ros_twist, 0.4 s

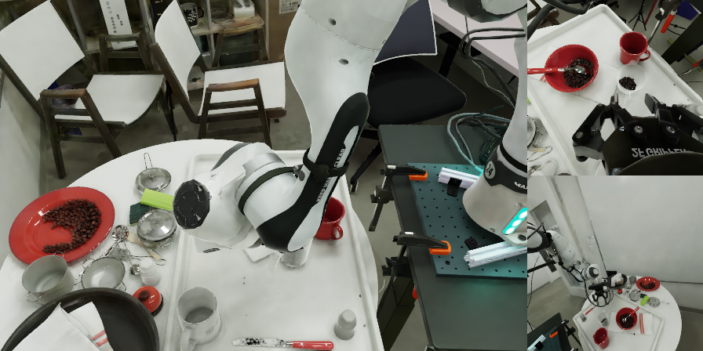R 464 47 145, -34 -44 -83, -82 57 4, 53. Camera 461 573 875, 3 -70 -71, -100 -5 0

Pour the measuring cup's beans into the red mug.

twist: {linear: {x: 0.020, y: 0.029, z: -0.001}, angular: {x: -0.13, y: 0.04, z: -0.11}}
gripper: {position: 0.054}
